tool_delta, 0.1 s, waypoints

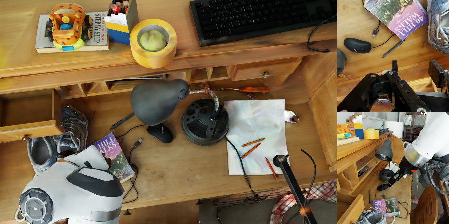R -208 868 205, 5 88 48, -98 -6 21, 51. Camera 1115, 0 93 36, 100 0 0

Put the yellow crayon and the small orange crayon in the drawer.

R491420500510506510505
